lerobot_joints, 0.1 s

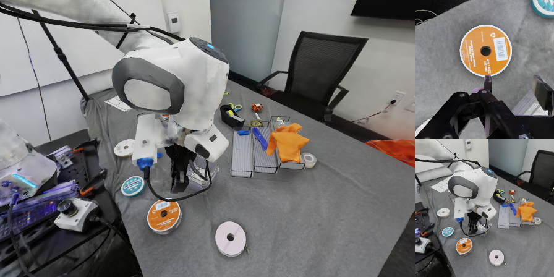R joints -54 26 12 -112 -12 119 -11, 371 -372 137, -30 15 -94, 43 90 0, 53. Camera 308 -656 537, 40 62 -68, 81 -58 -6
{"j1.pos": -54.3, "j2.pos": 26.2, "j3.pos": 12.2, "j4.pos": -112.3, "j5.pos": -12.0, "j6.pos": 119.0, "j7.pos": -10.9, "grip.pos": 61}

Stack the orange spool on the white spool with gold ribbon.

{"j1.pos": -53.8, "j2.pos": 31.1, "j3.pos": 10.2, "j4.pos": -106.9, "j5.pos": -13.5, "j6.pos": 111.8, "j7.pos": -10.6, "grip.pos": 61}
